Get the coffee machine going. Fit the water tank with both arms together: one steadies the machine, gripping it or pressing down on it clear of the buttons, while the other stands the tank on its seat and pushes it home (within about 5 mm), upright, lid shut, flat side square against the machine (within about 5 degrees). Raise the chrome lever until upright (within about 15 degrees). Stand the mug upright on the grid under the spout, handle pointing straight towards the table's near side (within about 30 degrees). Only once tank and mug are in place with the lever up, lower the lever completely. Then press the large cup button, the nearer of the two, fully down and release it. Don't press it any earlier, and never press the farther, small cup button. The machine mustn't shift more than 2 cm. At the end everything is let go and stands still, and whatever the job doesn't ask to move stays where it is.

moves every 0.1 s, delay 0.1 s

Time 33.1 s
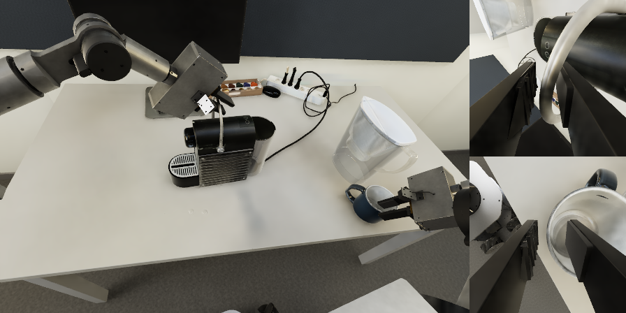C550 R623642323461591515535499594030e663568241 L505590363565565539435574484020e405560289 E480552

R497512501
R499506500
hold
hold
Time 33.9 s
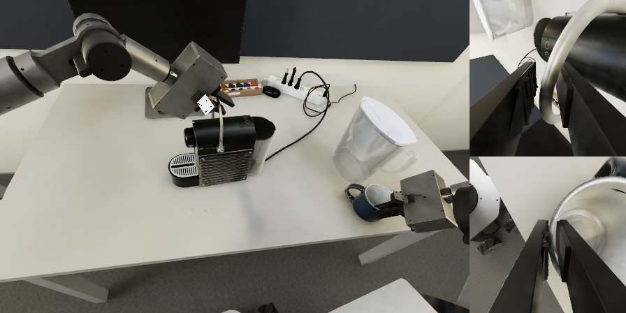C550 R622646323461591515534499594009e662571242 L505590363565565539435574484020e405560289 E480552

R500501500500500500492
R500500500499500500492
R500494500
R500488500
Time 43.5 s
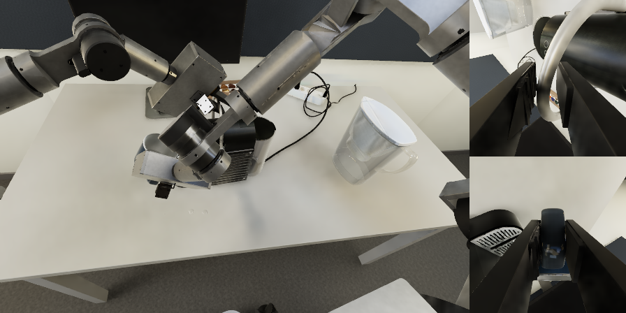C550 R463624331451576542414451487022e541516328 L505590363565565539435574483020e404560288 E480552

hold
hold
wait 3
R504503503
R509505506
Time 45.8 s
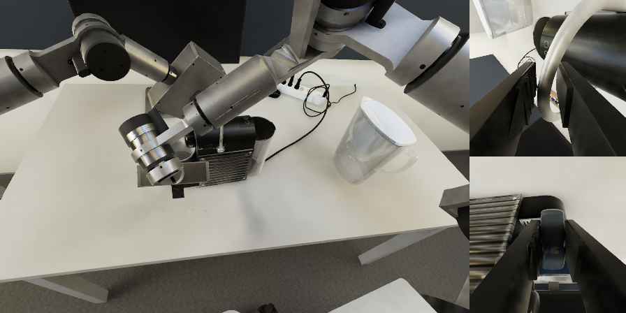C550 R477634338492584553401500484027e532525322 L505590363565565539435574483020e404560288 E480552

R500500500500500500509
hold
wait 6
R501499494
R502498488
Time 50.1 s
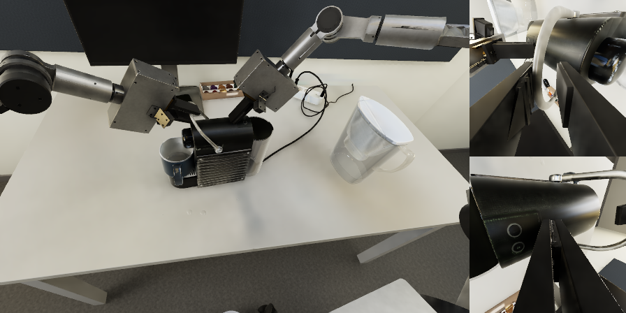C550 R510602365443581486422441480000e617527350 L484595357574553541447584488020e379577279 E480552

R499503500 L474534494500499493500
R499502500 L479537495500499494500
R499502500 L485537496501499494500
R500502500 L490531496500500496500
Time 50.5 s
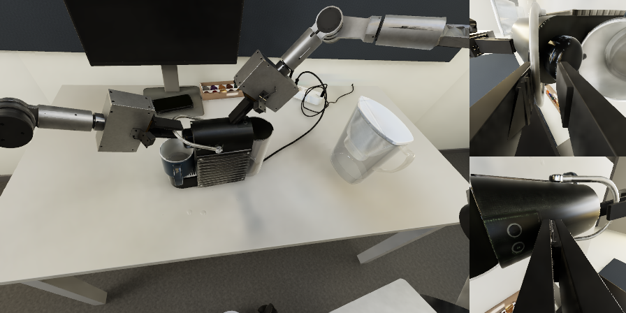C550 R510602365443581486422441480000e617527350 L474609355580543543457590490020e371589269 E480552

R500502500 L493525497499500497500
R499498500 L496519498500500497500
R499492501 L497518498
R499490501503500495500 L497510499
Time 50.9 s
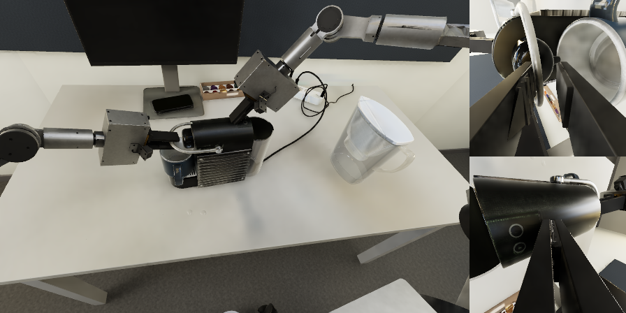C550 R510602365444581486421442479000e616526350 L472616355581540543461591490020e371595264 E480552

R500490500506500490500 L498503499
R501492498511501482500 L498497499500500500507
R502495498515502474500 L498491500500500500507
R500494498516500475500 L488488498
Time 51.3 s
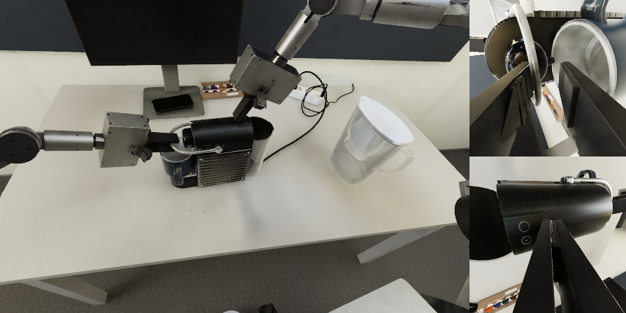C550 R513599364464593497410465476000e608519349 L472617354581540542460591490026e370595263 E480552

R500495498515500477500e445479494 L480487495
R500497497510500483500e459489496 L472480490498497501540
R497499498505500491500 L467472484495495502540
R499500500502500496500 L472468483494493503518
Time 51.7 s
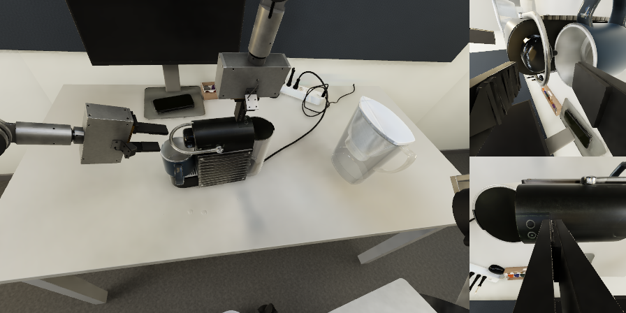C550 R514598363493599515404497473000e589510347 L463610351580543543459590486061e363592261 E480552

L480465482493492504505
L487475487496495503500
L492485494498497501500e496496500
L496494497
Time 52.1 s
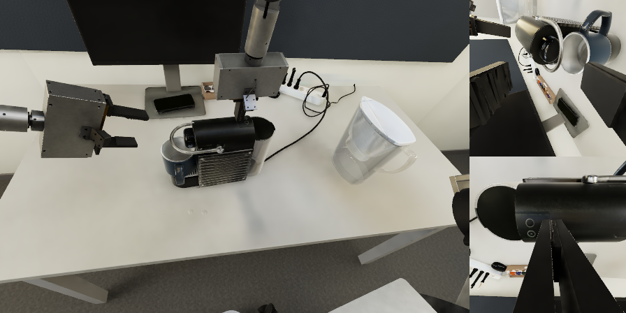C550 R513598363495599516404500473000e586509346 L455597344574550546457587474072e355585260 E480552

hold
hold
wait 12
R502503499
R505504499
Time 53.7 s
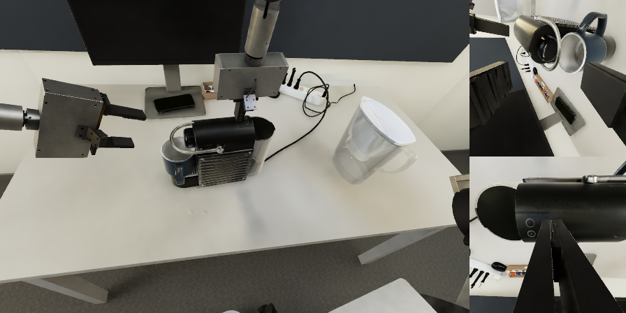C550 R514598363495599516404500473000e586509346 L454597344573550546457586473072e355585260 E480552

R507505499
R507506499
R507506499
R507506500
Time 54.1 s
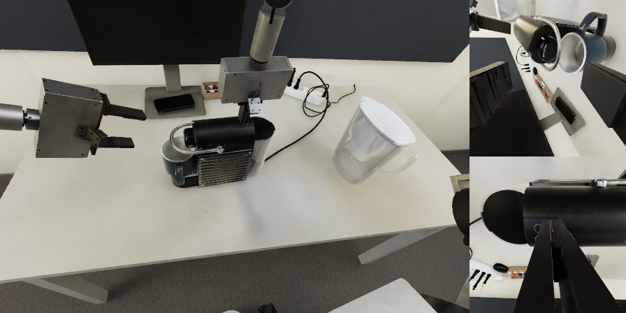C550 R517600363495599516404500473000e589509347 L454597344573550546457586473072e355585260 E480552

R508506499
R508505499
R506507499
R505508500501500500500
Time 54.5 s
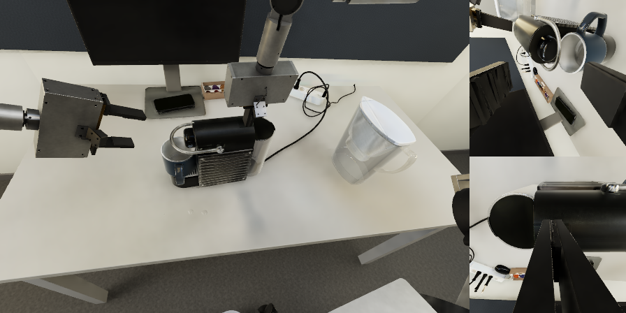C550 R520601362495599516404500474000e592510347 L454597344573550546457586473072e355585260 E480552

R503508500503500501500
R501507500503500501500
R500506500
R500505500
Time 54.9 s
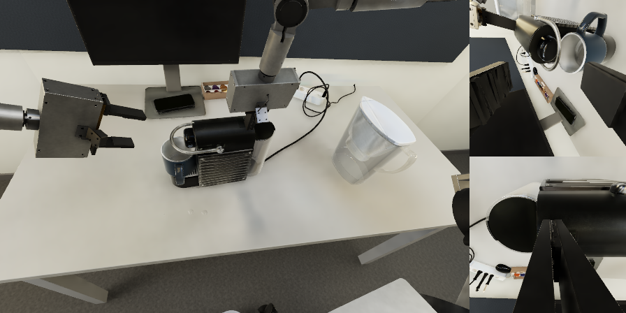C550 R521604362494598520404500474000e593510347 L454597344573550546457586473072e355585260 E480552

R500504500501500500500
R499504500
R500505500501500500500
R500505500
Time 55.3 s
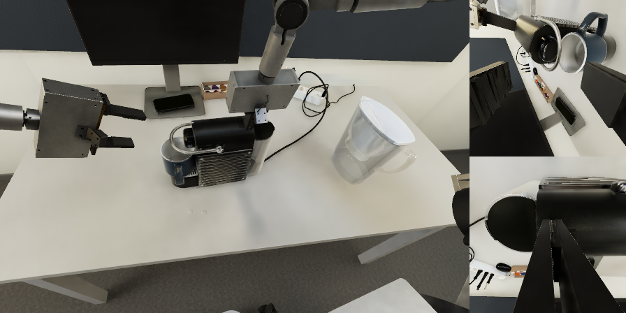C550 R521604363493597522403499474000e593509347 L454597344573550546457586473072e355585260 E480552

R500500500 L500502500
R500500500 L499502500
R500502500 L499502499
R500500500 L500502500
L500502500
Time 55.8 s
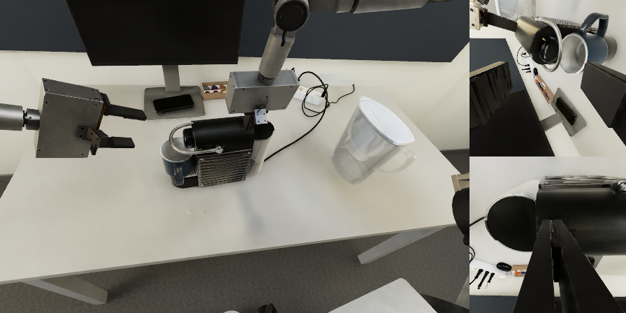C550 R520604363493597522403499474000e593509347 L455596344573550546457586473072e355585260 E480552

R499497500 L499502500
R499491500497500500500 L499502500
R500479500495500499540 L499502500
R499469500494500498540 L500502500
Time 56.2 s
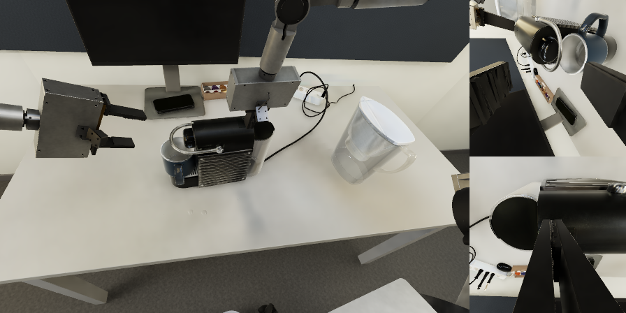C550 R521601362495598519403500474011e594509346 L455596344573550546457586473072e355585260 E480552

R506474499496500499540
R514482499498500500532 L499502500
R529489496499500500513
R541494494
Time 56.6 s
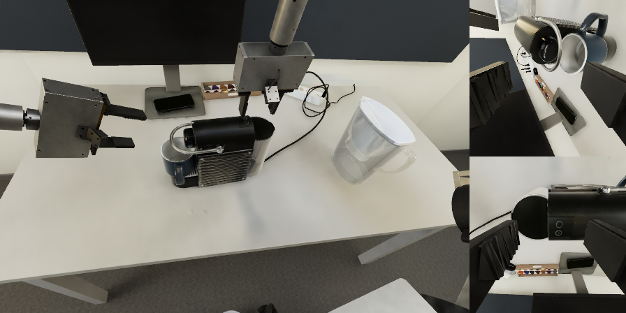C550 R526590362496599515403500474071e599506345 L454596344573550546457586473072e355585260 E480552

R542495495
R539496495
R527498496
R515499498
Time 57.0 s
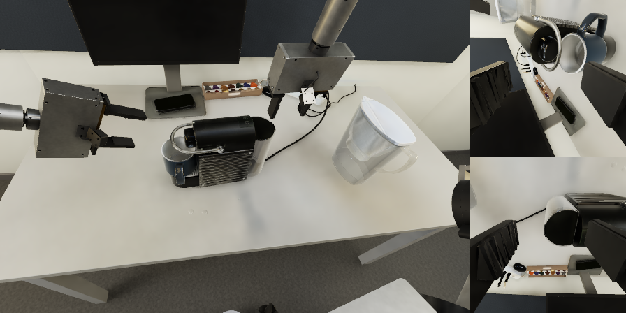C550 R545588359496599514403500475072e616507341 L455596344573550546457586474072e355585260 E480552

R507500500
hold
hold
hold
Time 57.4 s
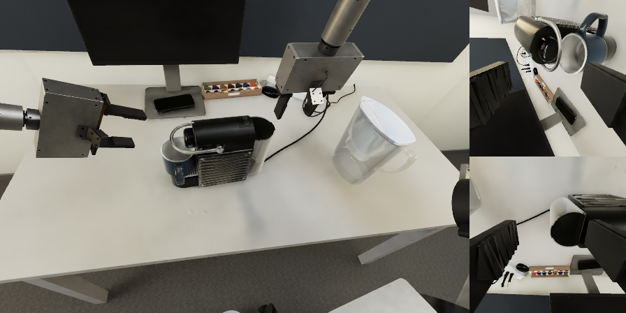C550 R546588359496599514403500475072e619507341 L455596344573550546457586473072e355585260 E480552

hold
hold
hold
hold
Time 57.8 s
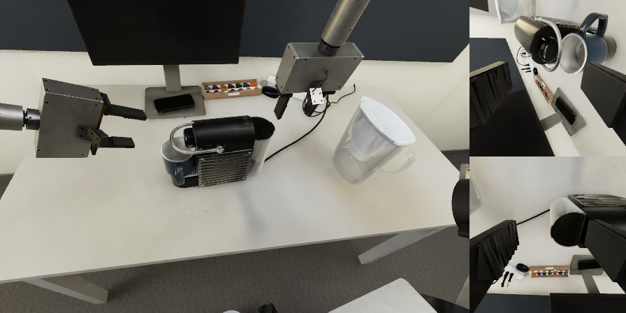C550 R546588359496599514403500474072e619507341 L455596344573550546457586473072e355585260 E480552

hold
hold
hold
hold
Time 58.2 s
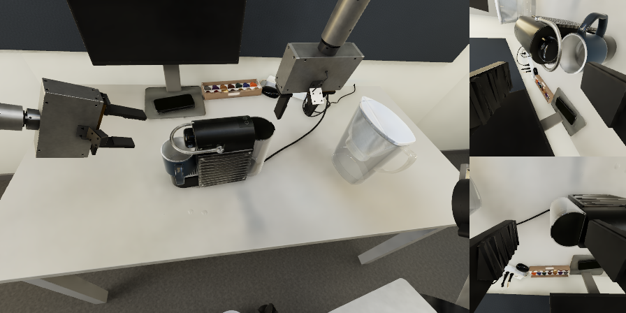C550 R546588359496599514403500474072e619507341 L455596344573550546457586473072e355585260 E480552

hold
hold
hold
hold
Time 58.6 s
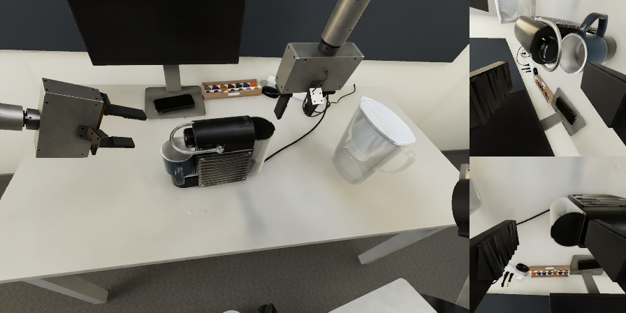C550 R546588359496599514403500474072e619507341 L455596344573550546457586473072e355585260 E480552

done
